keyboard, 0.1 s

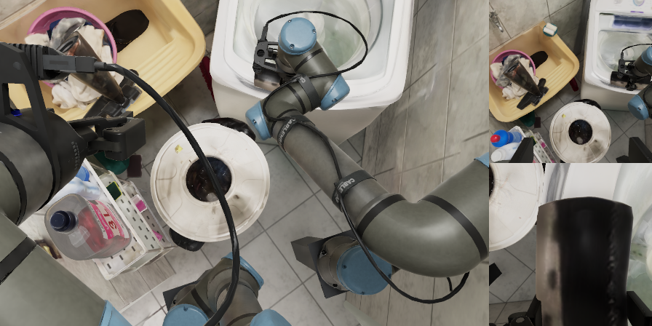R 118 1051 413, 1 99 10, 20 -10 98, 75. L -178 440 125, 1 87 49, 100 0 -4, 87. Camera 1970, 0 99 16, 100 0 0

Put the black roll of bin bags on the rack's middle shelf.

R> x40
